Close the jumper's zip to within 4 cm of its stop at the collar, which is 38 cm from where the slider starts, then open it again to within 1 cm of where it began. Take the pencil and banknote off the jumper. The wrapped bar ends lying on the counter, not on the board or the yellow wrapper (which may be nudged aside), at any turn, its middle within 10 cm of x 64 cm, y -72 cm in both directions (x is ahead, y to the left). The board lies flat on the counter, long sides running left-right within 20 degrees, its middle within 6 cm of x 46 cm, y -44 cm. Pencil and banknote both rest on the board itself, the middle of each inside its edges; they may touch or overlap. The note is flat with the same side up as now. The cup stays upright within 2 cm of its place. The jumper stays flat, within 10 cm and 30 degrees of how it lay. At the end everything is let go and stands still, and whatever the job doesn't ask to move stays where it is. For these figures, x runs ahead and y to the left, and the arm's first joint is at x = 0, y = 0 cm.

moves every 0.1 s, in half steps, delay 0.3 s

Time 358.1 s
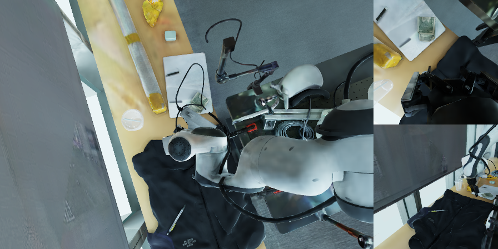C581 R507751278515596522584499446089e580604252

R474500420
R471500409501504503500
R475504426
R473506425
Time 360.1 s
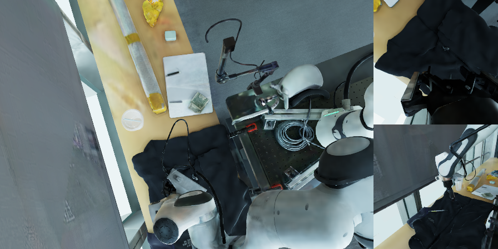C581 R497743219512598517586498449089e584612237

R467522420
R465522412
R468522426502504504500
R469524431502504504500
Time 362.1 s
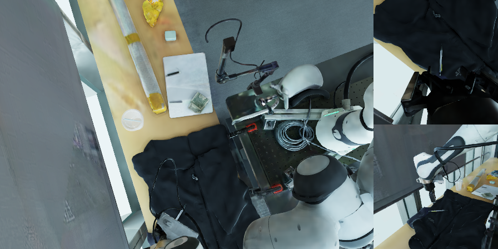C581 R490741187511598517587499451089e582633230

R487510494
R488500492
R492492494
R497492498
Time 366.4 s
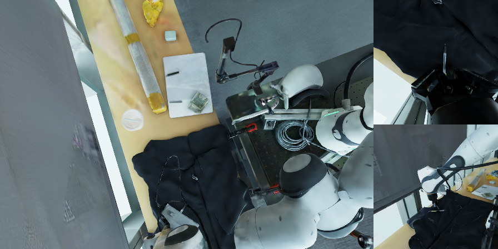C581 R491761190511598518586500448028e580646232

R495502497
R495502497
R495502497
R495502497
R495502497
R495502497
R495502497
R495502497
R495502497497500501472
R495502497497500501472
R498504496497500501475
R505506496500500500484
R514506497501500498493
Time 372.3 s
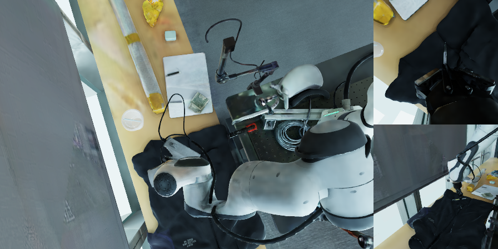C581 R492757253509598518588500452006e576616247

R497466584
R497466587
R496466596499498502494
R496466579
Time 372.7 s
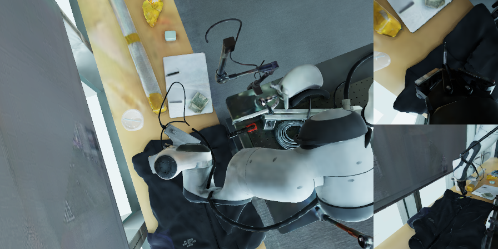C581 R492757265510598517589500454006e575614252

R496466582
R496466586497496501494
R496466596
R496466582
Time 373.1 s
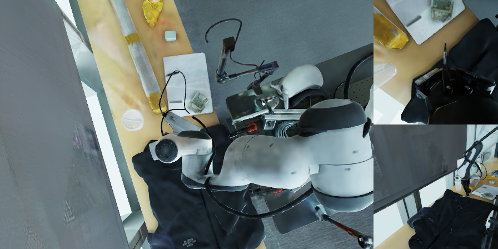C581 R492757276509598518589500454006e573614256

R496466586
R495468588499498502494
R496468596
R496468579
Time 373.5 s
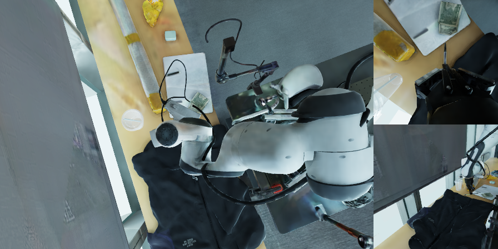C581 R492757288510598517589499455006e572613261

R495476583499496502494
R493482587
R492488588
R492498584
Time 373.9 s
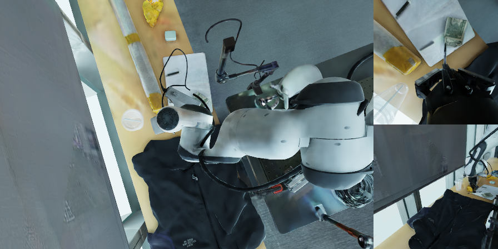C581 R493757300509598517590499456006e571613267

R489508572
R486514558
R480514544
R475506531
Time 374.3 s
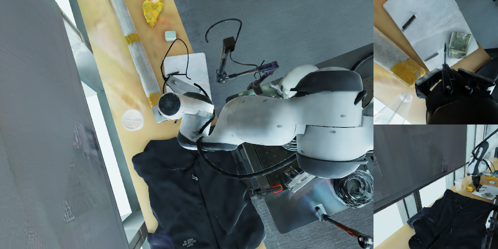C581 R494758310510598517590499456006e570614271

R471504526
R470502523
R472502524
R472504524
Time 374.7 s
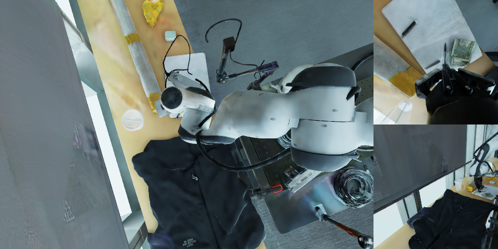C581 R495762315510598518590499456006e569616274

R473504526
R473504526
R474500521
R473496518
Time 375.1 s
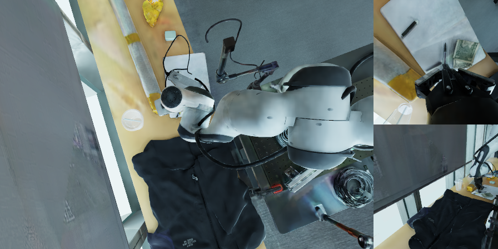C581 R495764317510598518590499457006e568618275

R475496517
R475496517
R476496515
R477496516
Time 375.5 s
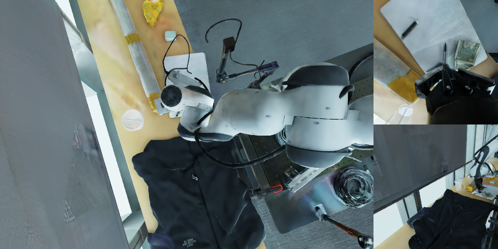C581 R495764318510598518590499457006e567619276

R480496516
R486498510
R493498503
hold
R503498495
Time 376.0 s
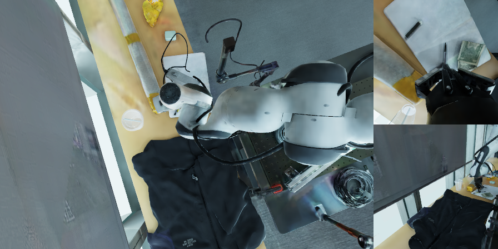C581 R492764320508598517590500457006e567620277

R506498494
R505498496
R505498496
R505498496
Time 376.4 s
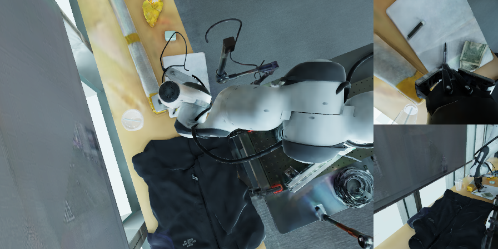C581 R491764320507598517590501457006e567621278

R505498496
R504498498
R506498499
R504498501
R504498501501500498530
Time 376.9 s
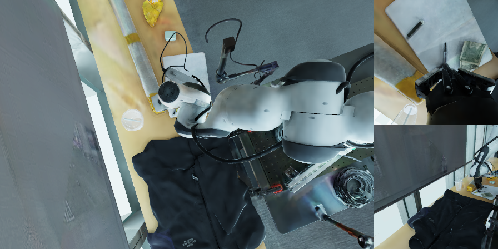C581 R491764320508598517590500457006e567621278

R504498501501500498530
R503496499501500498528
R499496504502500501520
R500496507502500501511
R499496509
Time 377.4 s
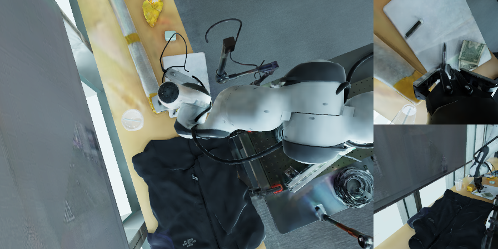C581 R492765319509598516590499457021e567621277

R500496507
R498496506
R499496504
hold
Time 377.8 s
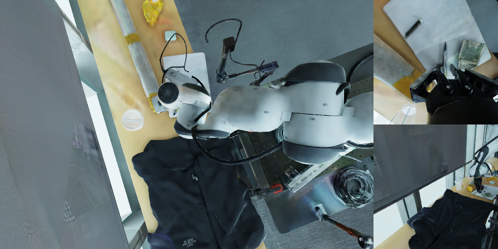C581 R492765319509598517590499457037e567621277

hold
hold
hold
R498472484
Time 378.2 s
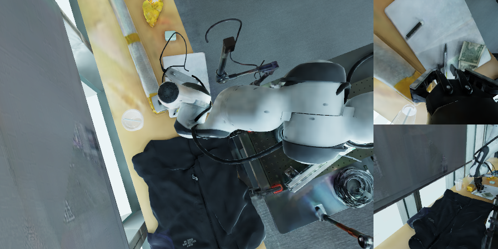C581 R492764320509598517590499457037e567620277

R495444471
R500420445
R509404422
R524400398
R533402385
R539404380
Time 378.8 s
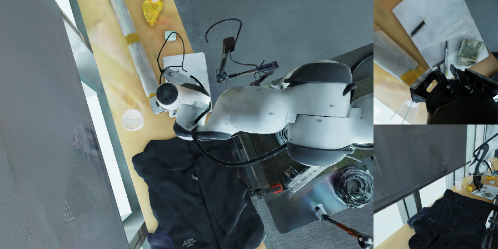C581 R489758316507598517591501459037e569616275

R542406379501504496500
R538434417501504496500
R532458456501504496500
R527482489501506496500
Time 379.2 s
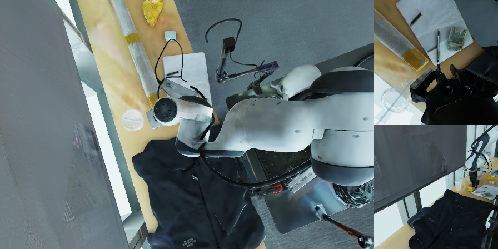C581 R489745299506598517591501459037e574606267

R521494509501506496500
R518498509499504497500
R512498503
R508496498
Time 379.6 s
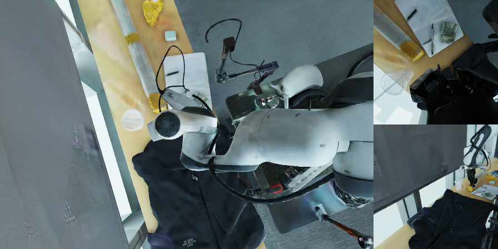C581 R492738291507598518591501459037e579600263

R505494496
R502494497
R502496497
hold
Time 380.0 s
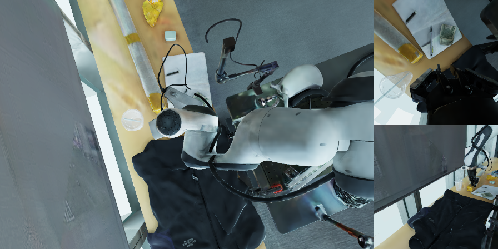C581 R493738292508598518591500458037e579599263

hold
hold
hold
hold
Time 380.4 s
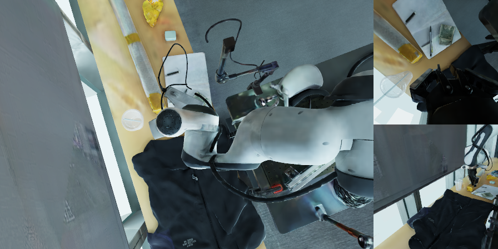C581 R494737292508598517590500457037e580599263

R498502499
hold
hold
hold
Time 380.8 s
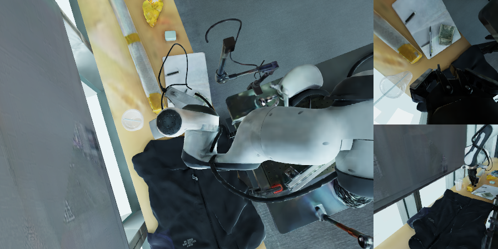C581 R494738291508598517590500457037e580599263

hold
hold
hold
hold
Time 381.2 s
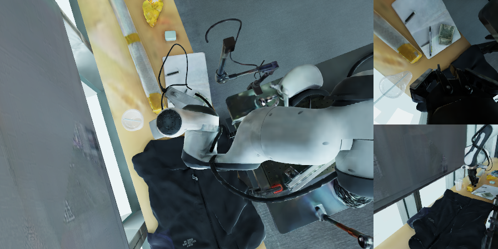C581 R494738291508598517590500457037e580599263

hold
hold
hold
hold
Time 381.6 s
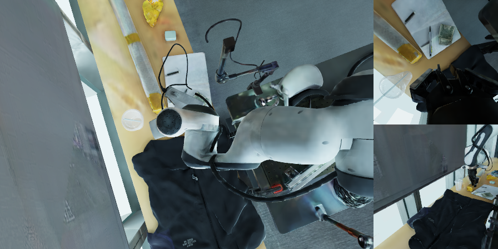C581 R494738291508598517590500457037e580599264

done
